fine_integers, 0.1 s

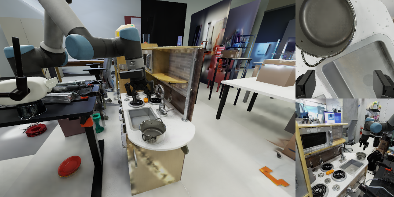R 586 -298 180, 15 -2 -99, -88 45 -15, 60. Camera 481 -802 405, 24 89 -39, 97 -26 0
58642,-29807,17998,-15730,25722,-1456,6000

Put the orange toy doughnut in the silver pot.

62546,-19214,14788,-16872,24761,-1806,5984
